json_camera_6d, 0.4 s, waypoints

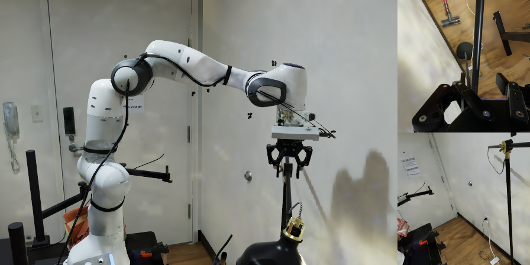R 283 134 1243, 0 97 26, -98 -5 17, 58. Camera 850, 0 -96 -26
{"arm": {"position": [0.283, 0.134, 1.243], "rotation": [-0.177, 0.258, -0.950, -0.984, -0.048, 0.171], "gripper": 0.058}}

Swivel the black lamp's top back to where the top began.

{"arm": {"position": [0.288, 0.162, 1.254], "rotation": [-0.197, 0.256, -0.946, -0.980, -0.052, 0.190], "gripper": 0.058}}
